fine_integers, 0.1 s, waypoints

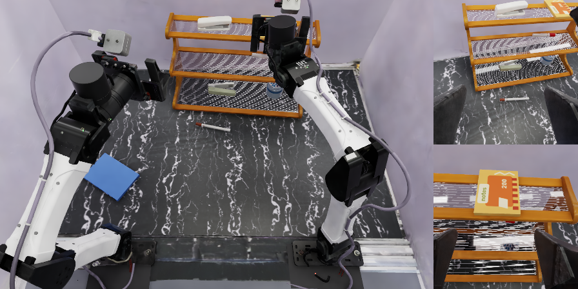R 520 -150 368, 98 -9 -17, -9 -100 1, 92. L 324 176 428, 93 -34 -11, -33 -94 12, 92. Camera -189 4 946, 52 2 -86, 1 -100 -2
51970,-15004,36829,23480,-960,19834,9151,32386,17623,42808,21176,-2435,18599,9180

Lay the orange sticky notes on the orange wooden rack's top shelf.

done
